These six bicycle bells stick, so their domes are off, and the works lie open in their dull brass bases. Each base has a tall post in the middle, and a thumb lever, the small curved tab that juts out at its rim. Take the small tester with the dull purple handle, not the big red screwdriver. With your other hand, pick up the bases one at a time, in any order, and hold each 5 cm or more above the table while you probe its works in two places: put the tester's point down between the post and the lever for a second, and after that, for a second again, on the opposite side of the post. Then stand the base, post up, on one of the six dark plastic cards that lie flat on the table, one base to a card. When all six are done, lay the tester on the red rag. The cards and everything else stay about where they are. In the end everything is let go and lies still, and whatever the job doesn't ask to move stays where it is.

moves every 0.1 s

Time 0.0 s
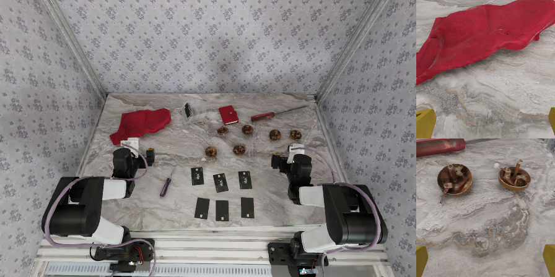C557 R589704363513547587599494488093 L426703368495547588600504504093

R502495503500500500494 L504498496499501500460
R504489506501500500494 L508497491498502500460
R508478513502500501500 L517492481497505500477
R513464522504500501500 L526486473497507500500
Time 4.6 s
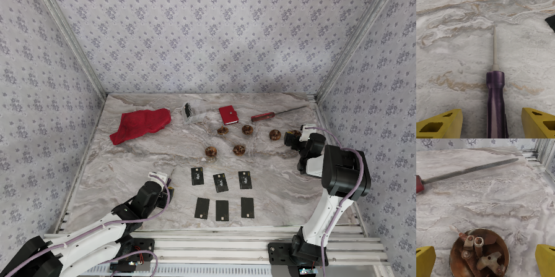C557 R607707393510539592599501489080 L456711330519567571596502472048

R498503508504500500500 L508500507505503496500
R498502505503500500500 L508498507505503496500
R497502504502500500500 L508498507505503496500
R497504504 L507500506505503496500
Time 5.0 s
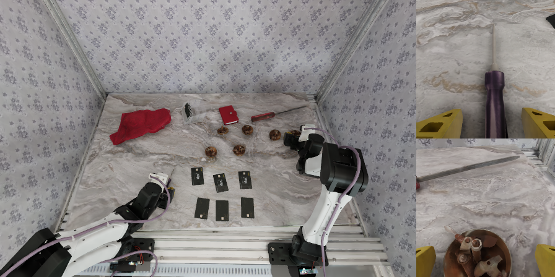C557 R608710395510538592599501489080 L457713330520566573596501472048

R497505503 L506501504504503497500
R497505502500500500500 L506497505504503497500
R496505501 L506495504503503497500
R496505502500500500500 L505496504503503498500
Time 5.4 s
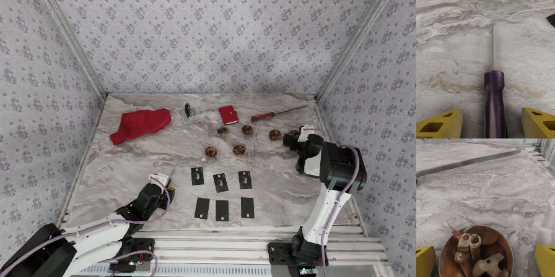C557 R608712395510539592599501489080 L457714331521564574596501472048

R497504501 L505497503502503498500
R497502501 L505497503502503498500
R496499501 L504498502
R496498501 L503499501
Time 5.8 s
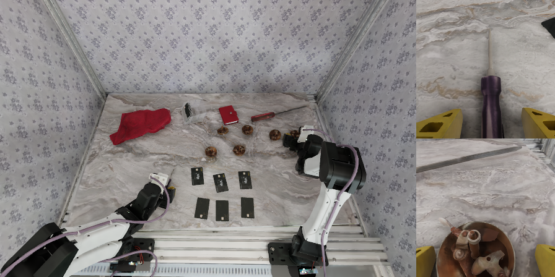C557 R608713395509539591599501489080 L458713331524563574595500470048

R496499501
R497499501
R498499501
hold
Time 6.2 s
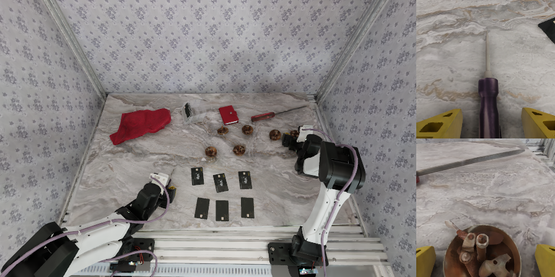C557 R607713396509538592600501490080 L458713331525562574595499469048

hold
hold
L499503500498499501500
L499505500497499502500
L499506500497499502500
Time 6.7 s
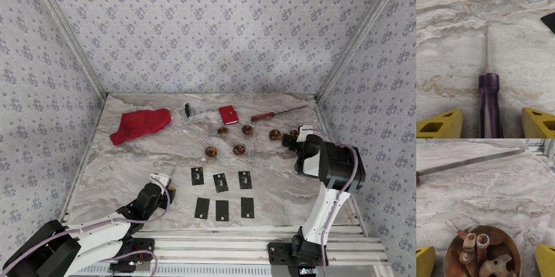C557 R607713396509538592600501490080 L458715331524564573595500469048

L500500500500500500500
L500500500
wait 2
L500499499
L500498499
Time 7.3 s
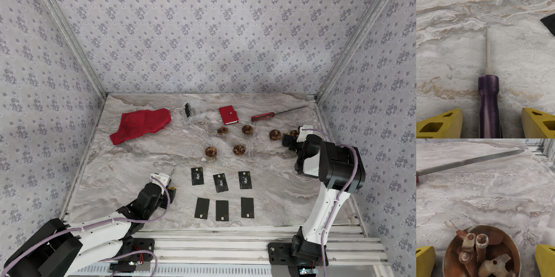C557 R607713396509538592599501490080 L458715331524563574595500469048

L500498499500500500460
L500498500500500500460
L500499499499500501474
L499500499499500501484
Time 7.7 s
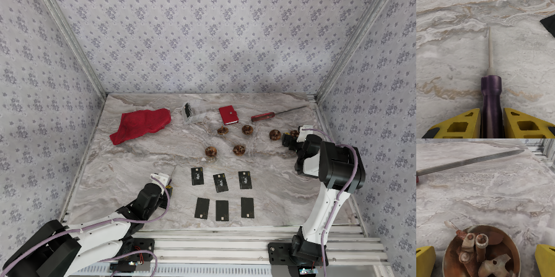C557 R607713396509538592599501490080 L458714331524563574595500469017

L500499500499500500484
L500499500500500500484
L501493501503500498490
L501487501506500496490
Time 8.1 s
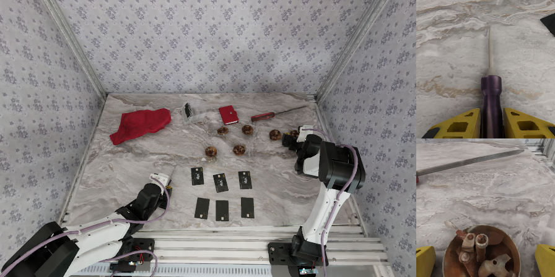C557 R607713396509538592599501490080 L458714331524563574595500469017

L501475501510500492490
L500469500512500491490
L499466498505500496490
L498468497496500503490
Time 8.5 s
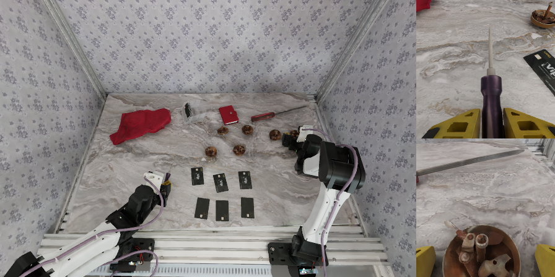C557 R607713396509538592599501490080 L459703332530549582595494468017

L497471496488500509490
L498471497485500512490
L496489494486500511490
L494505492489500509490
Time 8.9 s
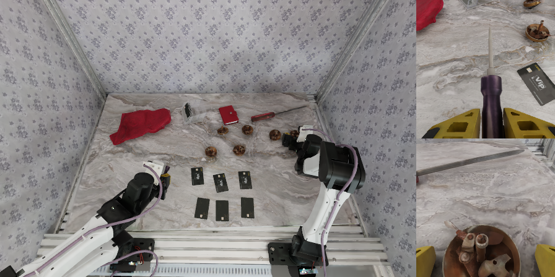C557 R607713396509538592599501490080 L460689333528556578595497469017

L493513492492500506490
L496508496495500504490
L500502499
hold
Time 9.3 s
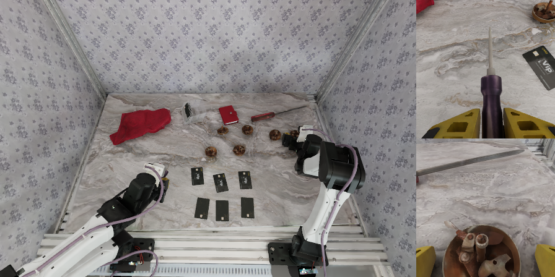C557 R607713396509538592599501490080 L458693331524564573595500469017

L502497502
L502495503
L502494503
L502495502
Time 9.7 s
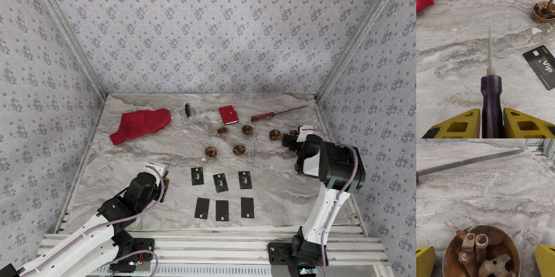C557 R607713396509538592599501490080 L458693331524564573595500469017

L501497502
hold
hold
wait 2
R500500499500500500461
